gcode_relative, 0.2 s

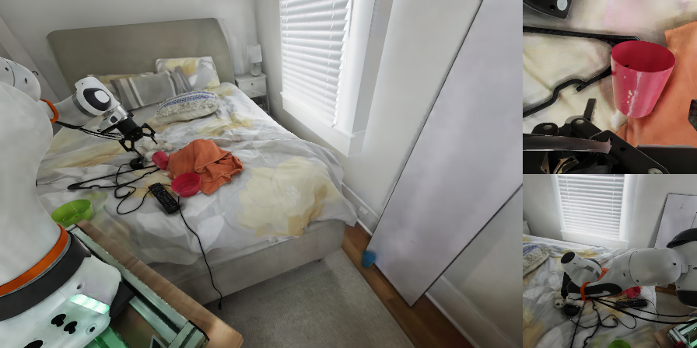R 517 -496 83, -29 -21 -93, -32 -90 30, 87. Camera -425 -42 527, 46 -67 -59, -86 -51 -8

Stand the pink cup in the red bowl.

G91 G1 X0.4 Y-0.5 Z0.5 A0.0 B0.0 C0.0 S86.8
